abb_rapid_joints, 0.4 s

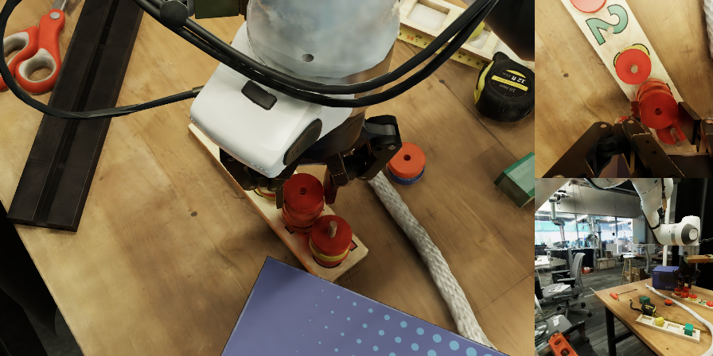R joints -3 46 2 -85 -1 131 -56, 718 -20 67, 0 0 -100, -81 59 0, 36. Camera 911 149 571, -31 -35 -88, -75 66 0
MoveAbsJ [-3.3,46.0,1.9,-84.7,-0.7,130.9,-55.9], vmax, fine, tool0;
g_MoveTo 35.6;

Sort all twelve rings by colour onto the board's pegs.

MoveAbsJ [-3.4,45.9,1.9,-84.8,-0.7,130.6,-56.0], vmax, fine, tool0;
g_MoveTo 0.3;
